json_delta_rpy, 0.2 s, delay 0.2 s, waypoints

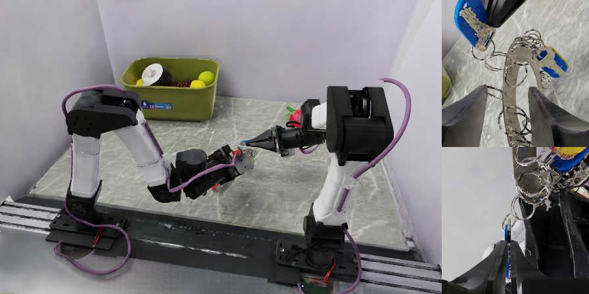R 244 -109 166, 5 92 -38, -73 -23 -65, 3. L 215 -62 130, 84 -55 -2, -42 -62 -66, 35. Camera -452 -143 705, 77 14 -62, 17 -98 0

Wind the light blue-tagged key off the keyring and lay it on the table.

{"right": {"position": {"x": 2.5, "y": -1.2, "z": -11.9}, "rotation": {"roll": -2.4, "pitch": -0.3, "yaw": -1.2}, "grip": 0.00}, "left": {"position": {"x": -1.0, "y": -1.4, "z": -0.8}, "rotation": {"roll": -0.4, "pitch": 0.4, "yaw": 0.5}, "grip": 0.39}}
